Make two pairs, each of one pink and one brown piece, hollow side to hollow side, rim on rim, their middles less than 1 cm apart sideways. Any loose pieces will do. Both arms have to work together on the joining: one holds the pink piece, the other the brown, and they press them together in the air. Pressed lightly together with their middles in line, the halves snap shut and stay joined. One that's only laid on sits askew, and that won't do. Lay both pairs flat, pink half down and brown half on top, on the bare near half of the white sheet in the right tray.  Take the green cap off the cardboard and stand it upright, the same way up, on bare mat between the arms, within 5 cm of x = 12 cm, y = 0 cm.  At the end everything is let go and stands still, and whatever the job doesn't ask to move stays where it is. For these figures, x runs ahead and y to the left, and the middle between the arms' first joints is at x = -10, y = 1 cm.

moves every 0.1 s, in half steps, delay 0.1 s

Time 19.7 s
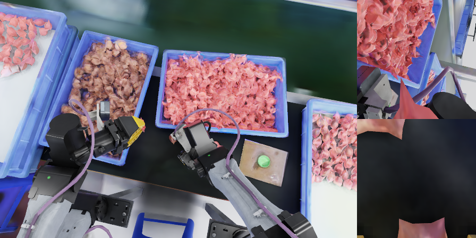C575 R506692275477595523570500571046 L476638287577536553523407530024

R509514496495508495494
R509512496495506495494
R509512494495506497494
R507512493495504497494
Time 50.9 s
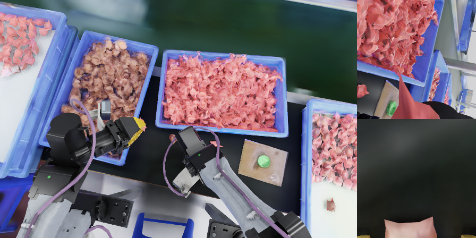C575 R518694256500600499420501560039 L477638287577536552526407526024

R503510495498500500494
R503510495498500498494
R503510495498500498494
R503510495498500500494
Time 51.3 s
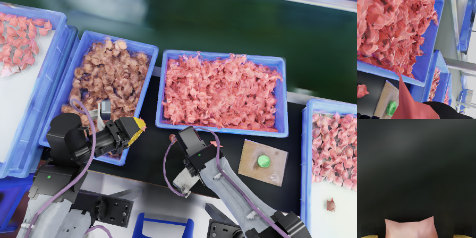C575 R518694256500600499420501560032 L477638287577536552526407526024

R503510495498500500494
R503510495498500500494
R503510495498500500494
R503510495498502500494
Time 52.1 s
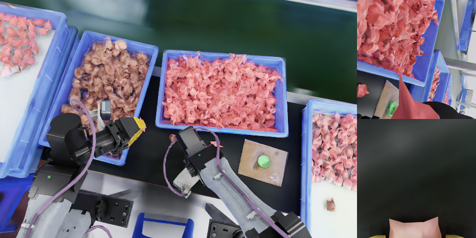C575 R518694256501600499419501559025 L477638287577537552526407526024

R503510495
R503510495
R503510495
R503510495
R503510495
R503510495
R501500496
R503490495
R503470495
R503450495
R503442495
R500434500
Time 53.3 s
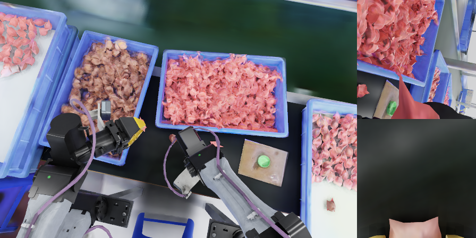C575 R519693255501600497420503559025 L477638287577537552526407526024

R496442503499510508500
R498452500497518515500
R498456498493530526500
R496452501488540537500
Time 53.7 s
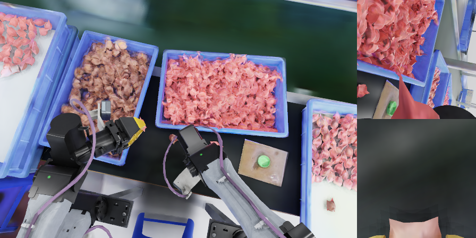C575 R519688255499600497421501561025 L477638287577537552526407526024

R492448501487546541500
R488446500486546543500
R484446501486546545500
R484444501486546547500
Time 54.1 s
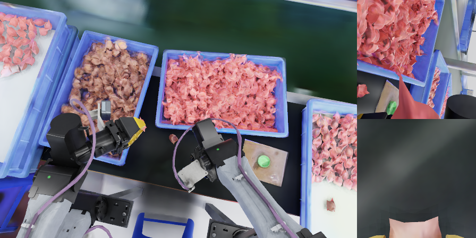C575 R519685257484598494435493575025 L477638287577537552526407526024

R482442503484546548500
R482442503484546548500
R482442501482546548500
R482440503483546550500
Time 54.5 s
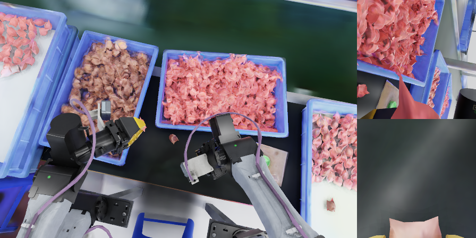C575 R518681259465594495454488588025 L477638287577537552526407526024

R484438503483546550500
R484440503483546550500
R484442501481546550500
R484442501481546552500
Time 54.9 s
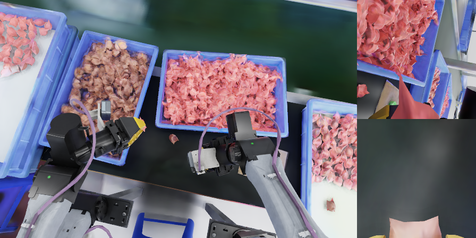C575 R517675262448585499476487596025 L477638287577537552526407526024

R483442505481544552500
R483440509483544552500
R484438515487544553500
R485436519487544553500
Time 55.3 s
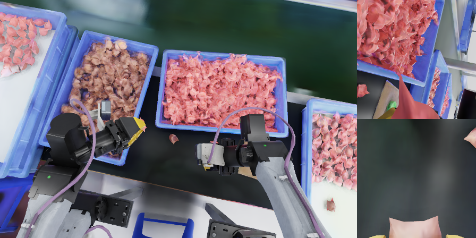C575 R517671262433574503499496600025 L477638287577537552526407526024

R486434523488542555500
R486432525488540555500
R488432523488540555500
R488430523488538555500
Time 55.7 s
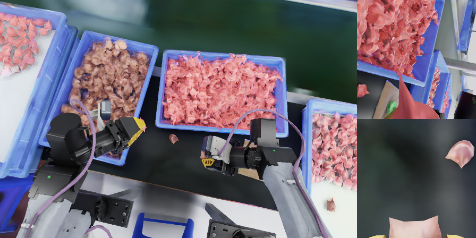C575 R516666265422561512520507598025 L477638287577537552526407526024

R488428525486536557500
R491428528486534557500
R491428528482530558500
R491426526482528558500
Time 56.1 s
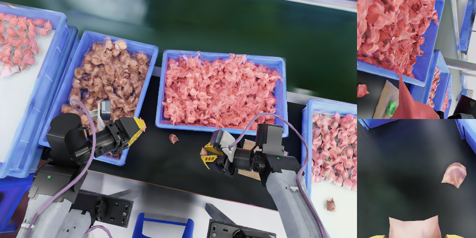C575 R515662268414546521535524591025 L477638287577537552526407526024

R491424526480524559500 L506500499505506495500
R492424524478520557500 L510500498508512490500
R492422524476514555500 L525502493517522483500
R492422522473510554500 L539504489524530475500
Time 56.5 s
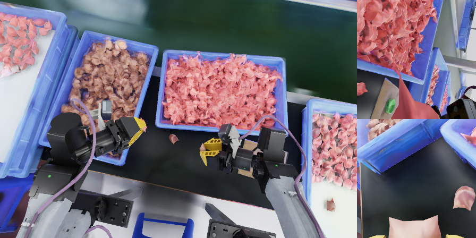C575 R515657271409530528540546580025 L478638287579535550525407525024

R489424518469506551500 L554504482529538472500
R487426517466502549500 L566492482535542469500
R484428515466496545500 L570480481541544468500
R482434512463492541500 L570476481543544468500
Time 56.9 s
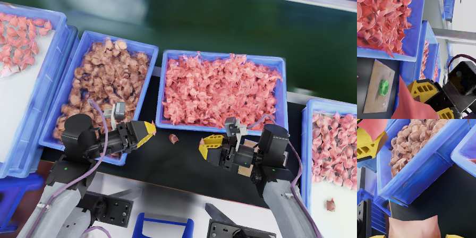C575 R515651276407517531534568565025 L485643284590523538519403516024

R477442506462490538500 L561470480543540470500
R478450500465488533500 L553466478542534472500
R481454497473488527500 L541464478540528474500
R487456498485490519500 L525468481531520480500
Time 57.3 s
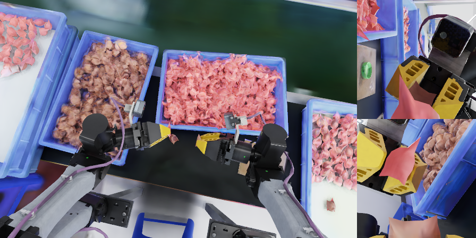C575 R513648279405508529522585548025 L494643282597509522509400501024

R489458498490490514500 L519474480527518481500
R489462496492490514500 L515480481523516483500
R489468494492490512500 L516488479520518486500
R491472494492490512500 L514488479518516487500
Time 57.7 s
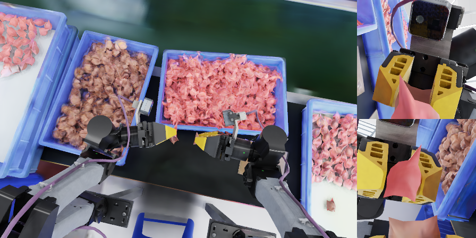C575 R512645280404504527515591539025 L497642281599500514501400491024

R490470492496490509500 L512484479516514487500
R492472491492490510500 L513484481518516487500
R490474492488490510500 L513484483522518486500
R494478491494490509500 L508484486518516488500
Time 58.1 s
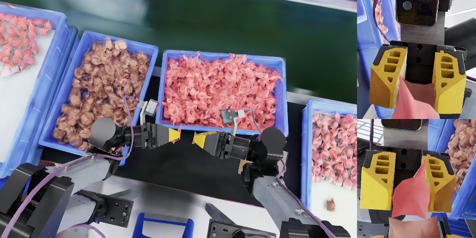C575 R511644281403502526510594531025 L500642280600495507496401486024

R494480491499490506500 L504480489517510491500
R496478491507492503500 L500476490515506493500
R498476490509492502500 L499482492511504494500
R498478490510494500500 L499486492507502495500
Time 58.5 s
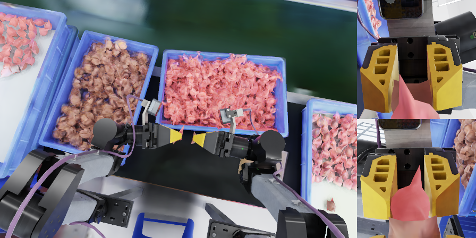C575 R511644281403500524507596526025 L500642279600492503493402482024

R498480490510494500500 L499488494507502495500
R499486492508496501500 L499492494
R499486494508496501500 L499498496
R499488496506498499500 L500504498
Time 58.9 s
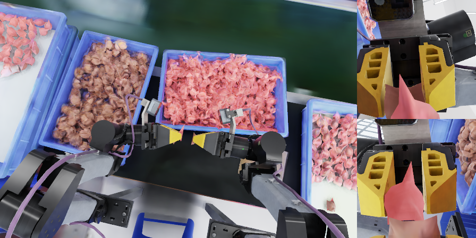C575 R510643280402499522506596527025 L500640278599490501490403478024

R500494498 L500506498
R500496500 L500506498
L500504498
R501504504 L498504498
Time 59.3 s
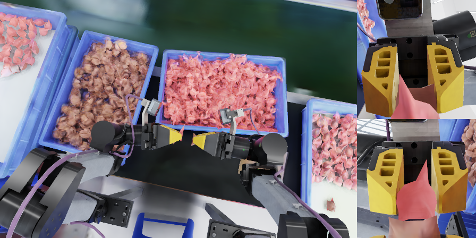C575 R510641279402499521506595530025 L500640278599489501490403478024

R501502504 L498504498
L498504498
R501498504 L498504498
R501496504 L498504498
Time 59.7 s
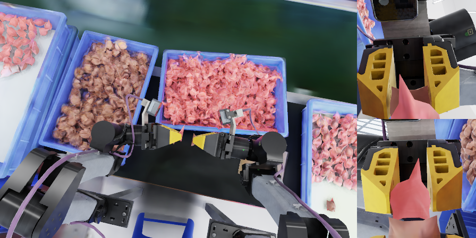C575 R510642279402500521506596528025 L500640278599489501490403478024

R501496504
R501496504
R501496504
R501496504
R501496504
R501496504
R500496502
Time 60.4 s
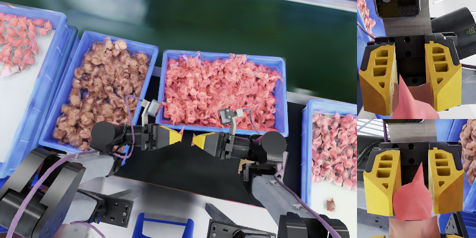C575 R510642279402500521506596529025 L500640277599490501490403479024

hold
hold
hold
hold
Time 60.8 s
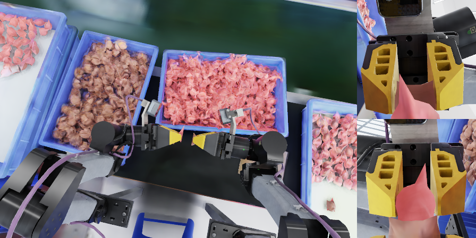C575 R510642280402499521506595529025 L500640277599490501490403479024

hold
R496500503 L504500499
R494500503 L506502499
R492500503 L508502499
R491500504 L511502496
R491500506 L512502498
R491502508 L511502502
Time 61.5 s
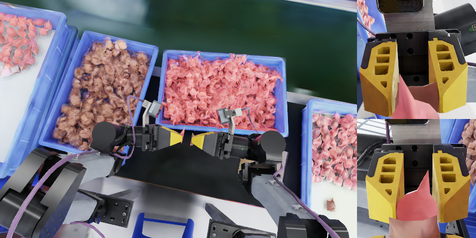C575 R509641279402499520505595530025 L501640276599490500490403479024

R493502507 L509502504
R493502507 L509502506
R493504507 L512502508
R493504507 L512502508
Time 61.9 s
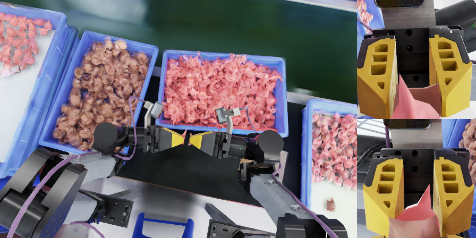C575 R508641279402499520505595530025 L502640276599490499490403479024

R493504507 L512502508
R494502509 L510502510
R491502508 L512502508
R489502506 L513502506
